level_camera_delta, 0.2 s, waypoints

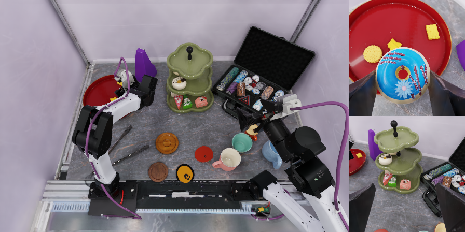R 225 576 359, -36 -4 93, 93 4 36, 87. L -262 816 590, -74 34 59, 61 -4 79, 65. Camera 954, -3 87 49, 100 3 0

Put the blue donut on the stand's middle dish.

R500500500500500500500 L525488492502503504489
